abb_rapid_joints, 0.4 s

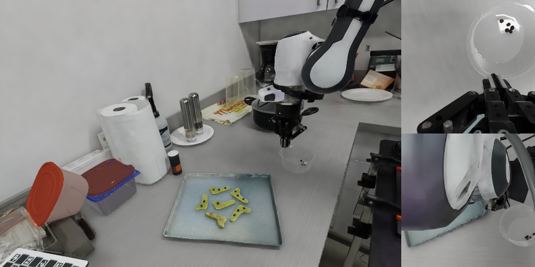R joints -21 13 15 -148 -16 161 -65, 441 -27 104, 1 -3 -100, -96 27 -2, 6. Camera 251 594 488, 60 -66 -45, -77 -62 -13
MoveAbsJ [-21.4,12.7,15.5,-148.4,-16.3,161.5,-64.7], vmax, fine, tool0;
g_MoveTo 6.1;

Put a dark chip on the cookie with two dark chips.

MoveAbsJ [-14.6,16.8,16.4,-141.7,-15.1,157.1,-51.6], vmax, fine, tool0;
g_MoveTo 0.0;
